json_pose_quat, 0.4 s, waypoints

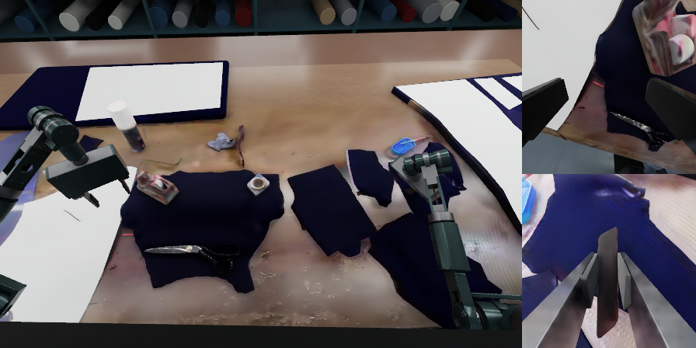R 617 -534 45, 32 -57 -76, -88 -48 -1, 19. L 499 439 147, 1 0 -100, 54 -84 0, 79. Base. Head 0 52. Camera 111 1 748, 62 1 -79, 1 -100 0
{"right": {"position": [0.617, -0.534, 0.045], "rotation": [0.174, 0.804, -0.481, 0.303], "gripper": 0.019}, "left": {"position": [0.499, 0.439, 0.147], "rotation": [0.000, -0.960, -0.279, -0.005], "gripper": 0.079}, "base": [0.000, 0.000, 0.000], "head": [0.008, 0.906]}

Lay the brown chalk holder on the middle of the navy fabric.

{"right": {"position": [0.595, -0.377, 0.059], "rotation": [0.100, 0.894, -0.281, 0.335], "gripper": 0.000}, "left": {"gripper": 0.080}}
